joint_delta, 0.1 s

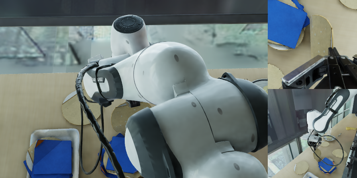R joints 20 46 -3 -97 2 143 92, 638 197 119, 0 1 -100, 97 24 0, 3. Camera -10 190 1211, 53 0 -85, -1 -100 0

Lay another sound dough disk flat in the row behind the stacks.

R499518500524500494500499
